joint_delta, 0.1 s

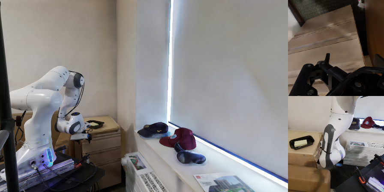R joints 25 58 7 -124 16 205 -25, 498 261 -91, 35 15 -92, -54 84 -7, 86. Camera -377 -814 531, 88 45 -13, 46 -89 1

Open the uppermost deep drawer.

R520517492544516477502501
